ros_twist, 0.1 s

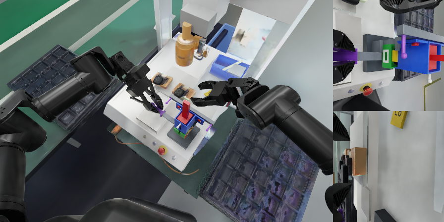R 566 -26 89, 21 74 -64, -96 27 0, 68. L 449 105 95, -29 -70 -65, -92 39 0, 16. Camera 160 -9 711, 42 12 -90, 26 -96 0

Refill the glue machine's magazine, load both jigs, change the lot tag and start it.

right_twist: {linear: {x: 0.000, y: 0.000, z: 0.000}, angular: {x: 0.00, y: 0.00, z: 0.00}}
right_gripper: {position: 0.069}
left_twist: {linear: {x: 0.000, y: 0.000, z: 0.000}, angular: {x: 0.00, y: 0.00, z: 0.00}}
left_gripper: {position: 0.000}
